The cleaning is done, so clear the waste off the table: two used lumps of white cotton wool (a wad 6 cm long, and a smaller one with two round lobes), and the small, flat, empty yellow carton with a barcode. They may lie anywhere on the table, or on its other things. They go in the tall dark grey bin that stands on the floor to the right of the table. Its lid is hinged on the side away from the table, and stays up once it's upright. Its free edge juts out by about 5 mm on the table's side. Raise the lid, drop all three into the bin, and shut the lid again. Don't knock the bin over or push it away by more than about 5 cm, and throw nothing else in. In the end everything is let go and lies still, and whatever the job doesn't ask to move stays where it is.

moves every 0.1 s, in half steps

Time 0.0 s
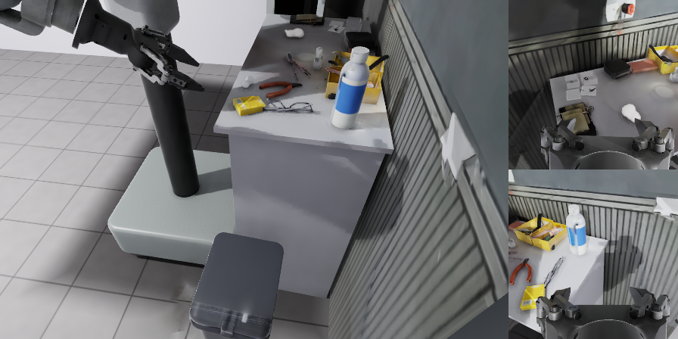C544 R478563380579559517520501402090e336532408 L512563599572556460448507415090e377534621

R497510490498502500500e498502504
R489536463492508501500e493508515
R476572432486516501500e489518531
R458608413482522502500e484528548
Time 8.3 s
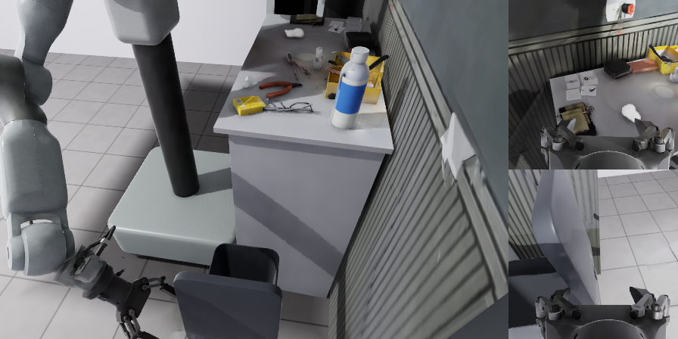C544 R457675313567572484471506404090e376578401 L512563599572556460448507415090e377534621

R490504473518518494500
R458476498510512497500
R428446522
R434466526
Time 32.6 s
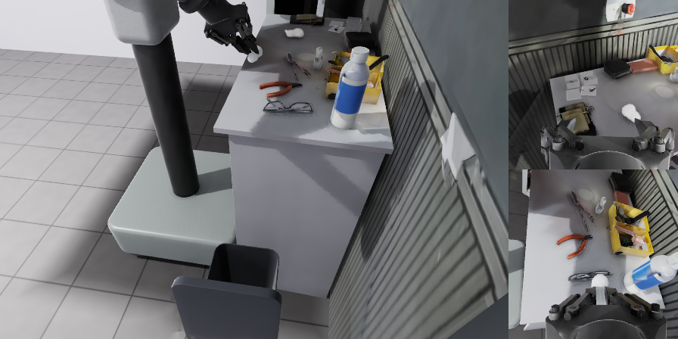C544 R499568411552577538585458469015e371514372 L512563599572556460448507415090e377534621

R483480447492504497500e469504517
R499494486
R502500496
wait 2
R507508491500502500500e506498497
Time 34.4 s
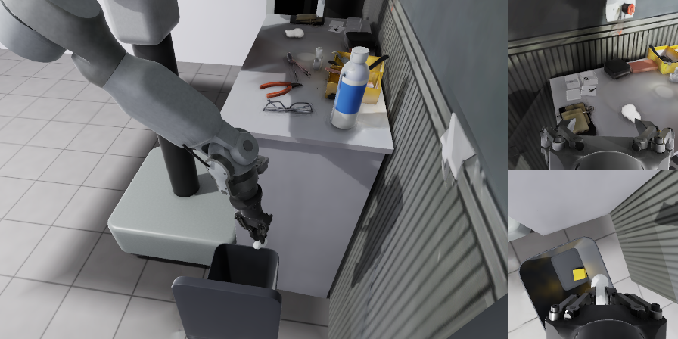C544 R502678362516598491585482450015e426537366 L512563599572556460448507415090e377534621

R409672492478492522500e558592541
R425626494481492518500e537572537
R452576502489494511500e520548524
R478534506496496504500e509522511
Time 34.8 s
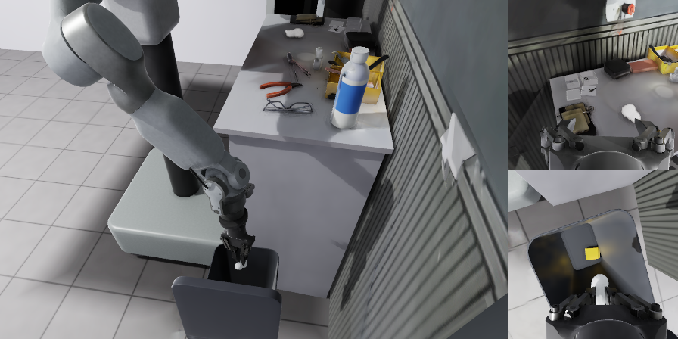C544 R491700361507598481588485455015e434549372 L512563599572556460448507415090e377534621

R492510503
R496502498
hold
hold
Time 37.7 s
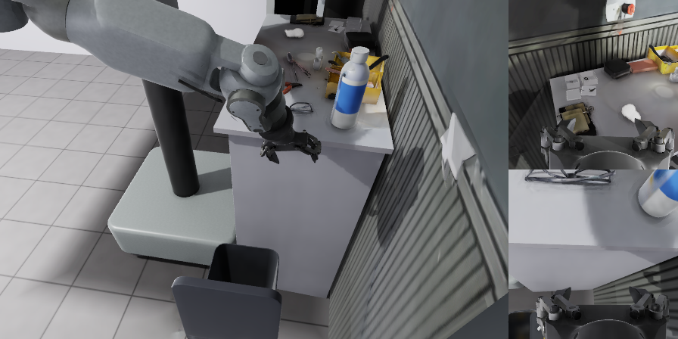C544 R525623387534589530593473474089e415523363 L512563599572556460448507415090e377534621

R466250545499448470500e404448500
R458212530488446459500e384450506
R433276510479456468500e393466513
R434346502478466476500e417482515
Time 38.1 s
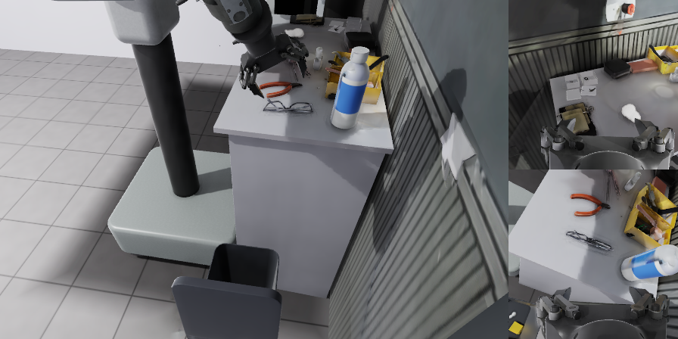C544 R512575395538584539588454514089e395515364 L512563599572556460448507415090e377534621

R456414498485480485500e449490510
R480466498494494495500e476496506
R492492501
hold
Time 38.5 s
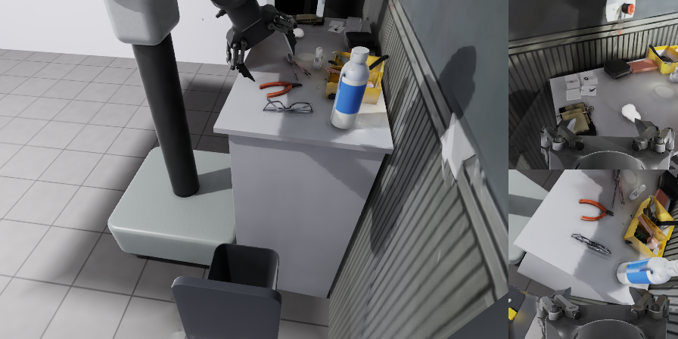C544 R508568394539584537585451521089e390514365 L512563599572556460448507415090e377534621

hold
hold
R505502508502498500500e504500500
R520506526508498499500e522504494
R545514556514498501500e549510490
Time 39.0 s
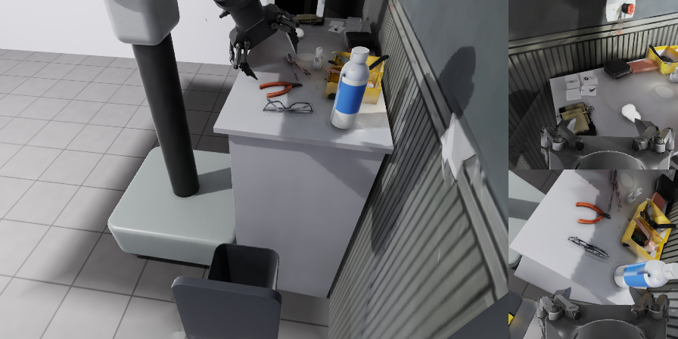C544 R511568398540583540585450520089e393515364 L512563599572556460448507415090e377534621

R566520589522496504500e577516485
R583524621529494506500e601522487
R593530645531496507500e620530492
R595542670535496511500e635538502
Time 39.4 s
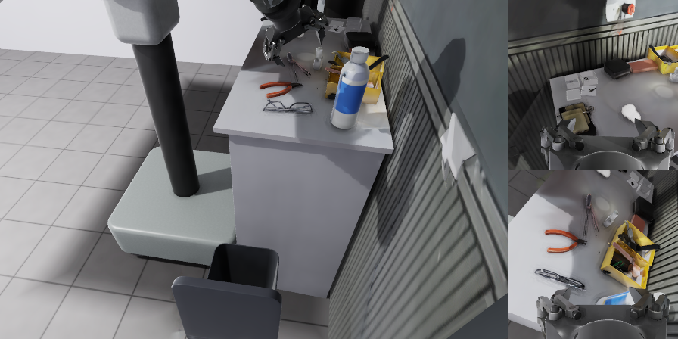C544 R525571417537576553586450511089e409518362 L512563599572556460448507415090e377534621

R591550695537496515500e648546513
R582558712536496519500e655552529
R570562727534496523500e659558547
R554568736530496527500e656564565
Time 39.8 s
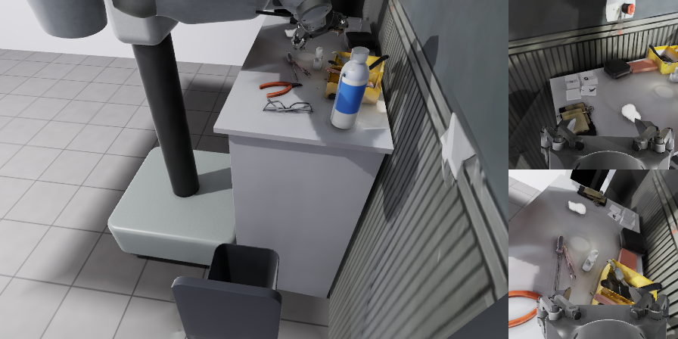C544 R543580455530564571591459498089e437527367 L512563599572556460448507415090e377534621

R537572744526496528500e650566581
R517572747523496528500e637566595
R495574743519496531500e622564606
R478568733515496529500e606560611
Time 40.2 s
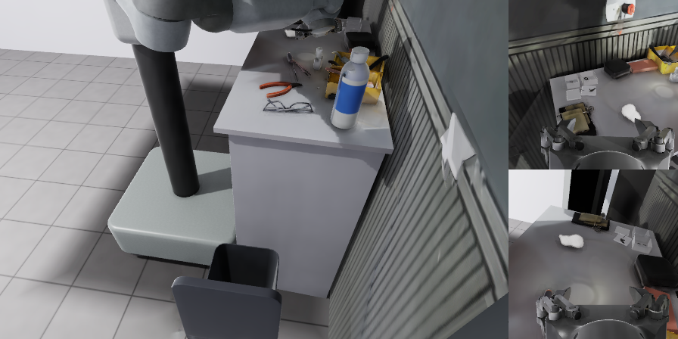C544 R550592500519556581597478492089e464540384 L512563599572556460448507415090e377534621

R462562716510496527500e588554613
R453554695508496523500e572548608
R448546669504494520500e555540600
R450538637501494516500e541532585
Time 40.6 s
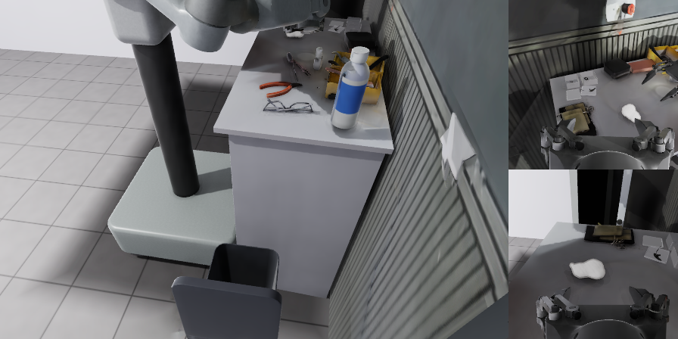C544 R543603540508554584600496493089e479549405 L512563599572556460448507415090e377534621

R461524602503496512500e528522564
R473516561501498508500e515514539
R488510525e506506518
R497504508
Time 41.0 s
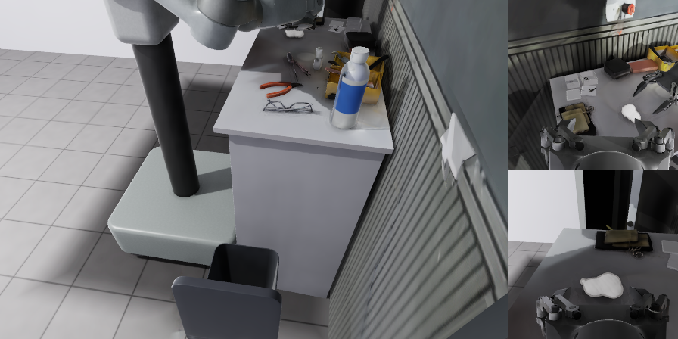C544 R538606550504554584600500494089e482551413 L512563599572556460448507415090e377534621

R500504500
R500504500
R498504500
R498504500
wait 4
R503510516
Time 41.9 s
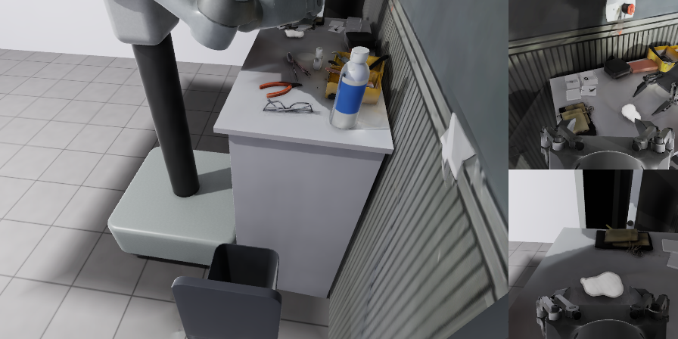C544 R539606551505554584600501494089e482552414 L512563599572556460448507415090e377534621

R504518528
R501520534
R501518530
R502514522
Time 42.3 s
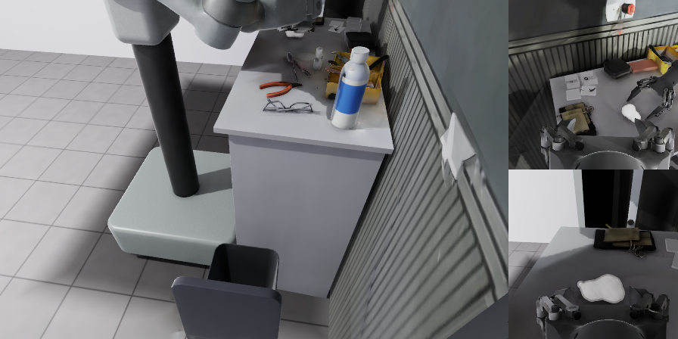C544 R539610555505554584600501494089e483553418 L512563599572556460448507415090e377534621

R502510518
R501508514
R501506512
R501506510
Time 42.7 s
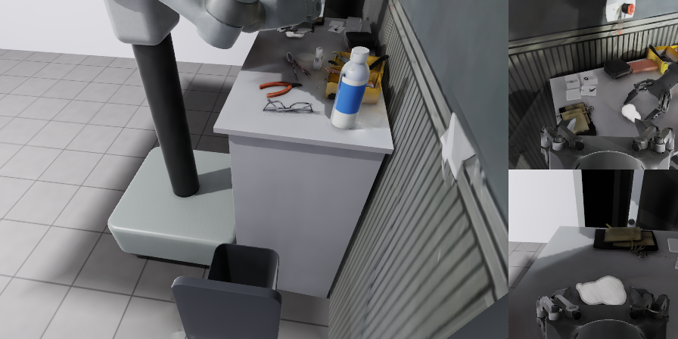C544 R539611558504554584600501494089e484554421 L512563599572556460448507415090e377534621

R501506510
R501506510
R501506510
R501504506
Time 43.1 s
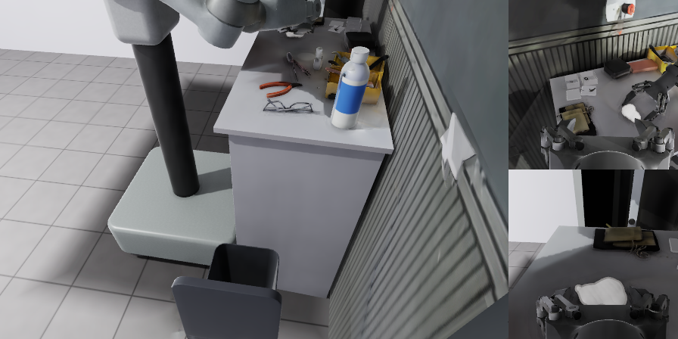C544 R540612560504554584600501494089e484555422 L512563599572556460448507415090e377534621

hold
hold
hold
R500500500500500498494
R500500500500500500494
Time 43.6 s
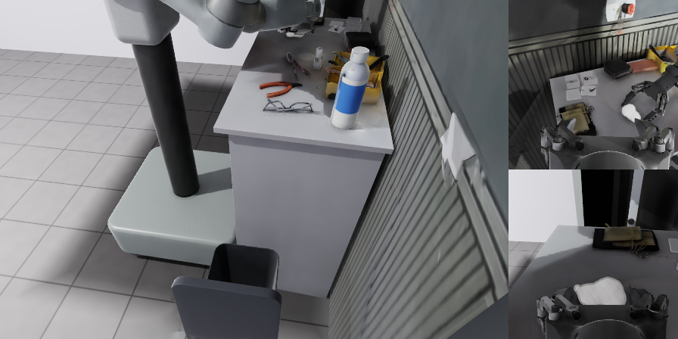C544 R540613560505554584600500494086e484555423 L512563599572556460448507415090e377534621

R498498500500500500488
R500498500500500500488
R500500500500500500488
R502500498500500500488
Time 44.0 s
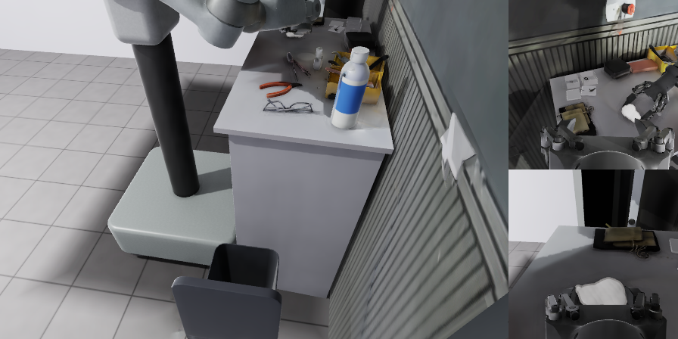C544 R540613560505554584600500494073e484555423 L512563599572556460448507415090e377534621

R500500498500500500488
R502500500500500500488
R502500500500500500488
R502500500500500500488
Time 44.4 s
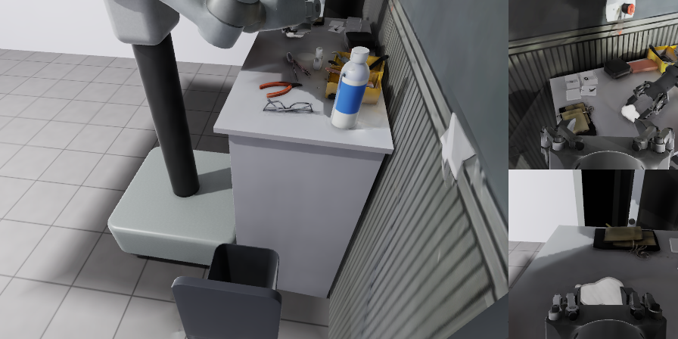C544 R540613560505554584600501494058e484555423 L512563599572556460448507415090e377534621

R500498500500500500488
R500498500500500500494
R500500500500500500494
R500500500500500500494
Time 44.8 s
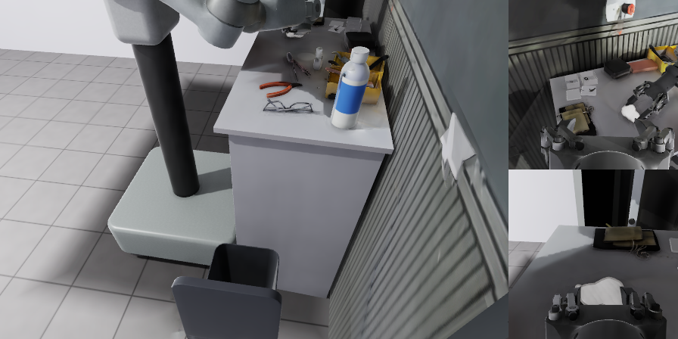C544 R540613560505554584600501494057e484554422 L512563599572556460448507415090e377534621

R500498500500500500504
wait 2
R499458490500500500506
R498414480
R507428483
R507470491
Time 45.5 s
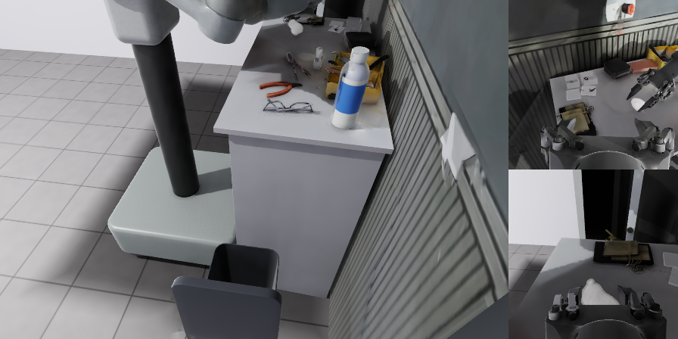C544 R540602558505554584600500494055e485551419 L512563599572556460448507415090e377534621

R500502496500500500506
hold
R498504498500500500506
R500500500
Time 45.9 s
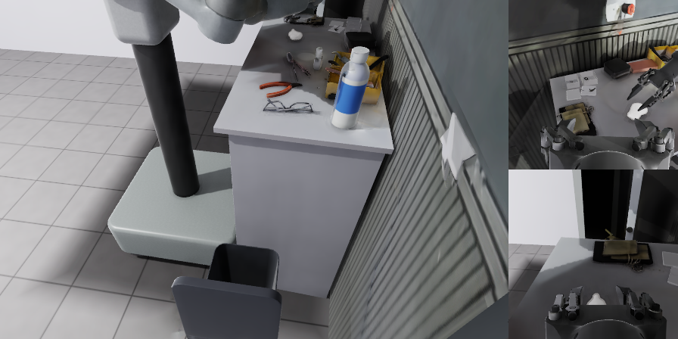C544 R540602558505554584600500494050e485551418 L512563599572556460448507415090e377534621

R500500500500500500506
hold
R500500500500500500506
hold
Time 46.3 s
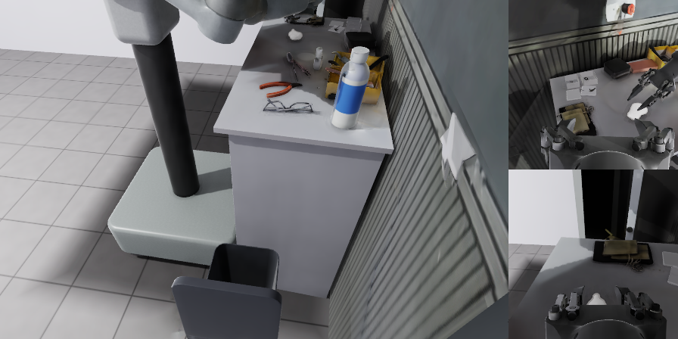C544 R540602558505554584600500494047e485551418 L512563599572556460448507415090e377534621

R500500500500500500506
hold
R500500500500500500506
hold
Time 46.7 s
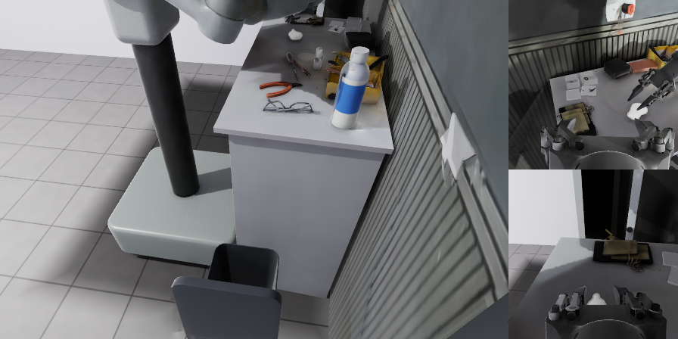C544 R540602558505554584600500494043e485551418 L512563599572556460448507415090e377534621

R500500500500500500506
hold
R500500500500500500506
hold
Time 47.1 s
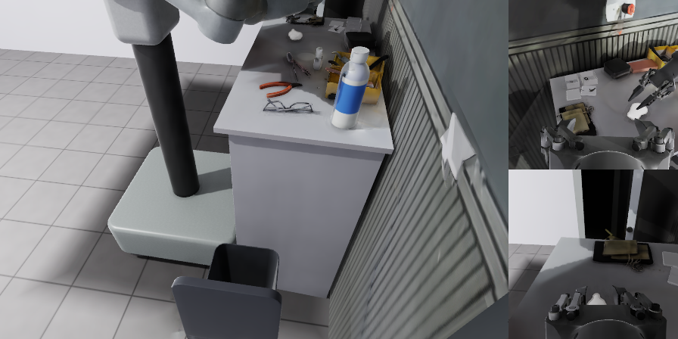C544 R540602558505554584600500494038e485551418 L512563599572556460448507415090e377534621

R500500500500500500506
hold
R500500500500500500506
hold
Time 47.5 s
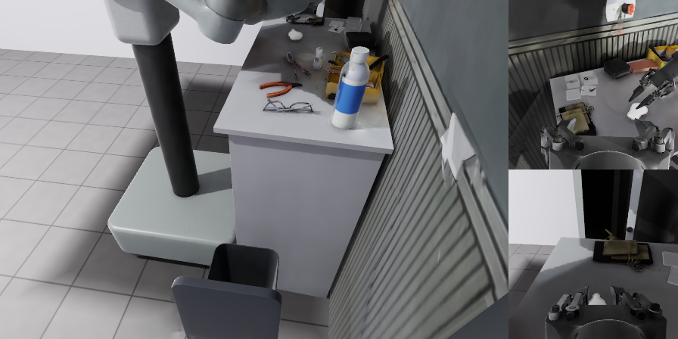C544 R540602558505554584600500494034e485551418 L512563599572556460448507415090e377534621

R500500500500500500506
hold
R500500500500500500506
hold
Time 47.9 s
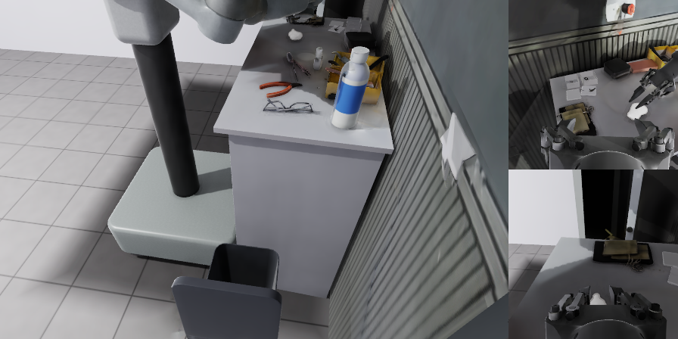C544 R540602558505554584600500494030e485551418 L512563599572556460448507415090e377534621

R500500500500500500506
hold
R500500500500500500506
hold
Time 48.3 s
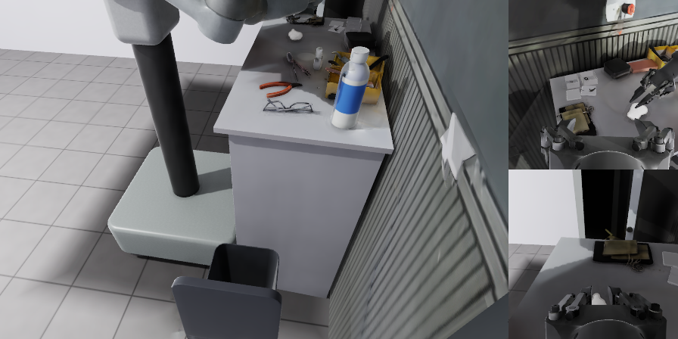C544 R540602558505554584600500494026e485551418 L512563599572556460448507415090e377534621

R500500500500500500506
hold
R500500500500500500506
hold
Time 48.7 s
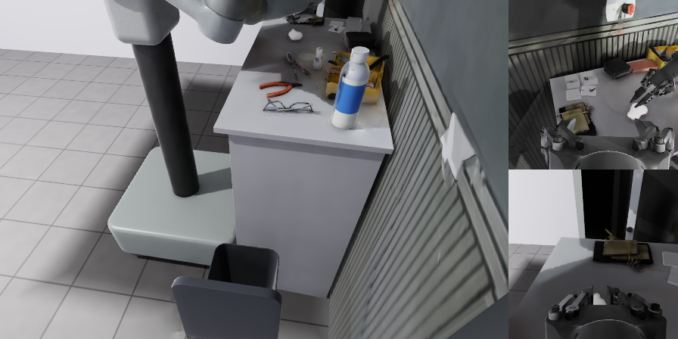C544 R540602558505554584600500494022e485551418 L512563599572556460448507415090e377534621

R500500500500500500506
hold
R500500500500500500506
hold
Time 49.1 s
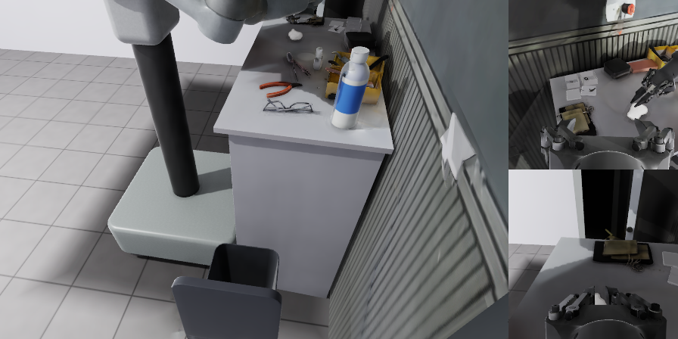C544 R540602558505554584600500494017e485551418 L512563599572556460448507415090e377534621

R500500500500500500506
hold
R500500500500500500506
hold
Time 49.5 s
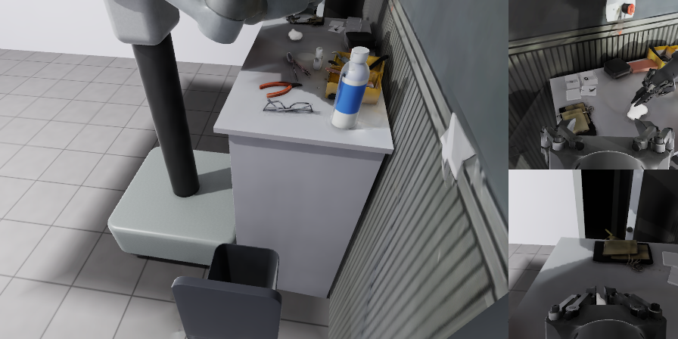C544 R540602558505554584600500494013e485551418 L512563599572556460448507415090e377534621

R500500500500500500506
hold
R500500500500500500506
hold
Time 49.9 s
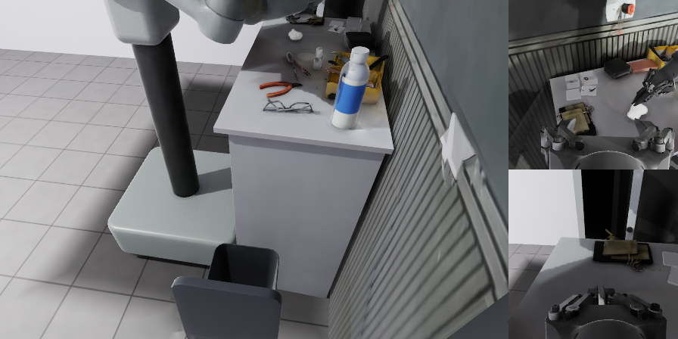C544 R540602558505554584600500494009e485551418 L512563599572556460448507415090e377534621

R500500500500500500506
hold
R500500500500500500506
hold
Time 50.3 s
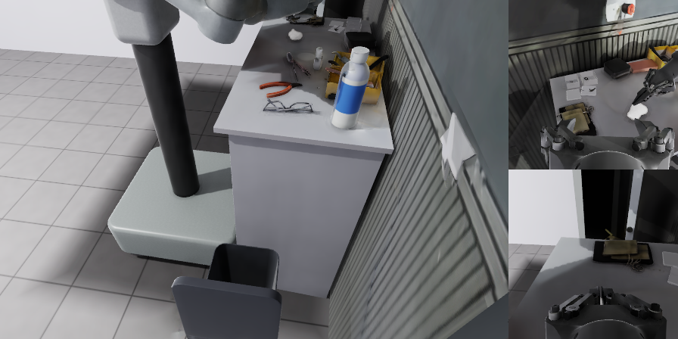C544 R540602558505554584600500494005e485551418 L512563599572556460448507415090e377534621

R500500500500500500506
hold
R500500500500500500506
hold
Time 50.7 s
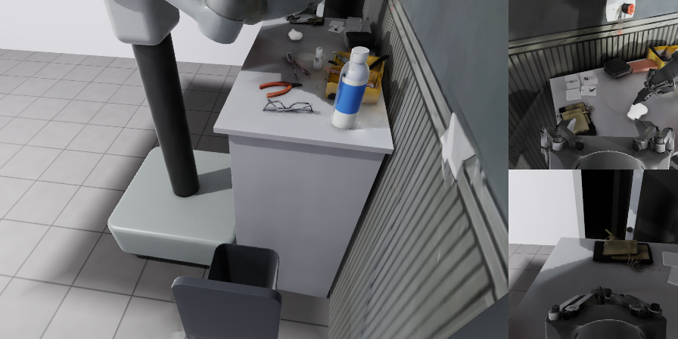C544 R540602558505554584600500494001e485551418 L512563599572556460448507415090e377534621

R500500500500500500506
hold
R500500500500500500506
R501506488494498501540
R502510478488496501540
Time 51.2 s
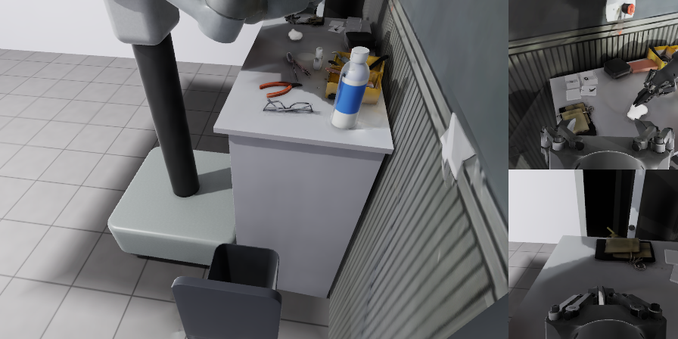C544 R539603557503556583600501495019e485550418 L512563599572556460448507415090e377534621

R508508475488496499540
R510506479490498499540
R507508483492498499535
R505506488494498499523
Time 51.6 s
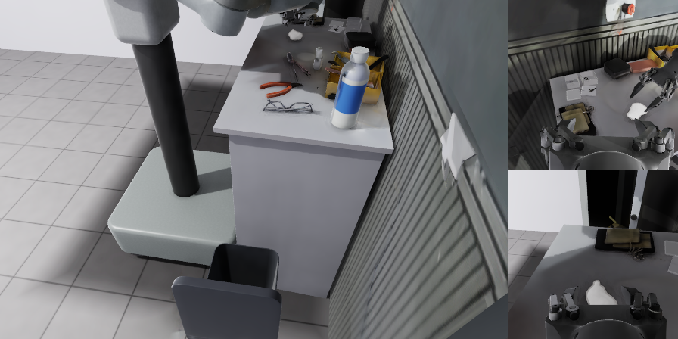C544 R540604553502561579600501498070e487546418 L512563599572556460448507415090e377534621

R505504488494500499509
R503504488494500499500e510476499
R503504488494498499500e510474499
R503504488494498499500
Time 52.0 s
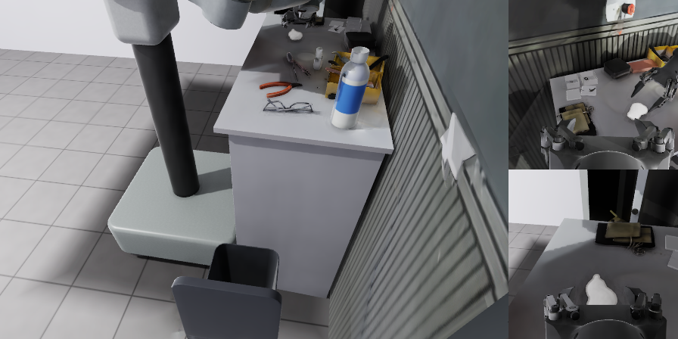C544 R540605551501564577600500498075e488543418 L512563599572556460448507415090e377534621

R505502494
R504502498
hold
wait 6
R501512512
